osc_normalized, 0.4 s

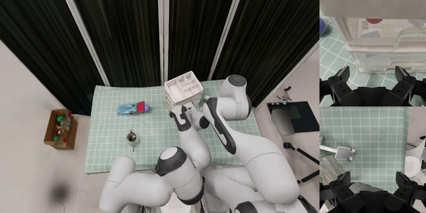R 337 -250 311, 2 0 -100, -100 -1 -2, 85. L 483 -85 81, 58 28 -76, 43 -90 0, 85. Camera -114 50 1233, 49 1 -87, -2 -100 -2

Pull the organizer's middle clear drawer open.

[0.000, 0.000, 0.000, 0.000, 0.000, 0.000, -1.00, 0.037, 0.021, -0.001, 0.000, 0.000, 0.000, -1.00]
